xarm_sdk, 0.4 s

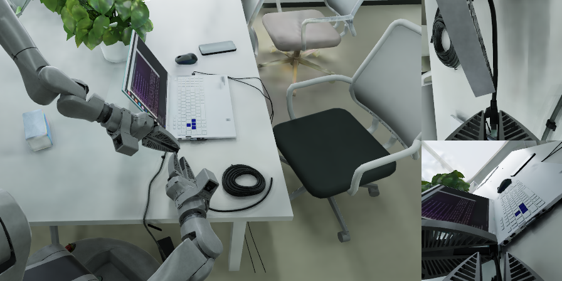R 478 -73 80, 60 77 -19, 47 -54 -70, 25. L 508 -30 79, 54 -46 -70, -47 53 -71, 13. Camera 23 -557 869, 53 42 -73, 62 -79 0
right.set_servo_cartesian([477.8, -73.3, 79.9, -105.1, -43.3, -27.5])
right.set_gripper_position(179)
left.set_servo_cartesian([508.2, -30.0, 78.7, -134.9, 4.3, -134.2])
left.set_gripper_position(94)

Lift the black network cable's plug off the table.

right.set_servo_cartesian([487.2, -65.0, 77.1, -105.1, -43.4, -27.6])
right.set_gripper_position(181)
left.set_servo_cartesian([508.2, -29.9, 78.6, -135.0, 4.3, -134.3])
left.set_gripper_position(0)
